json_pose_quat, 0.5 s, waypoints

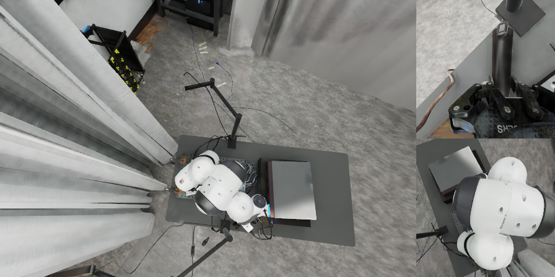R -201 -319 833, -26 1 -97, 69 70 -17, 40. Camera -161 -72 2228, 30 4 -95, 12 -99 0
{"arm": {"position": [-0.201, -0.319, 0.833], "rotation": [0.122, -0.383, -0.915, 0.044], "gripper": 0.040}}

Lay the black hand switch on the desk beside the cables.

{"arm": {"position": [-0.203, -0.320, 0.819], "rotation": [0.122, -0.386, -0.913, 0.043], "gripper": 0.000}}
